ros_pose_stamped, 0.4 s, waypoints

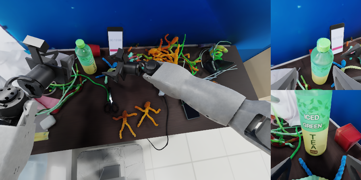R 583 -43 79, 34 89 -31, 93 -36 -1, 84. L 549 95 218, 85 -36 -37, -39 -92 1, 55. Camera 272 -61 626, 31 -16 -94, -13 -98 13
right_pose: {position: {x: 0.5831, y: -0.0426, z: 0.0790}, orientation: {x: -0.669, y: -0.455, z: -0.482, w: 0.336}}
right_gripper: {position: 0.0839}
left_pose: {position: {x: 0.5494, y: 0.0948, z: 0.2179}, orientation: {x: 0.813, y: -0.161, z: 0.548, w: 0.116}}
left_gripper: {position: 0.0546}

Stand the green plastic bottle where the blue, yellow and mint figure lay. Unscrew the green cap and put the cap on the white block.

right_pose: {position: {x: 0.5849, y: -0.0247, z: 0.0842}, orientation: {x: -0.624, y: -0.437, z: -0.526, w: 0.377}}
right_gripper: {position: 0.0857}
left_pose: {position: {x: 0.5735, y: 0.0664, z: 0.2214}, orientation: {x: 0.805, y: -0.193, z: 0.545, w: 0.133}}
left_gripper: {position: 0.0563}
